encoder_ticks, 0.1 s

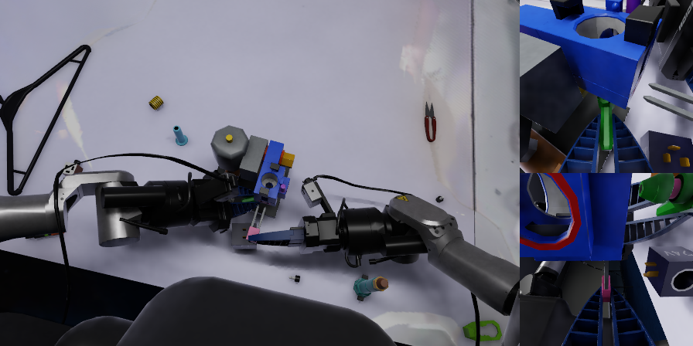R joints -55 -52 84 -80 0 -66 46, 250 18 108, -27 96 0, 0 0 -100, 9. L joints -36 72 -64 -122 52 10 89, 345 46 49, 38 -78 -50, -90 -43 0, 14. Camera 127 -17 776, 36 8 -93, 22 -98 0
1422,1453,3001,1134,2044,1301,2567,9,1635,2868,1322,660,2643,2165,3061,14

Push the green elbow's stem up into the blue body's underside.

1422,1453,3001,1134,2044,1301,2567,0,1628,2874,1313,660,2654,2146,3064,0
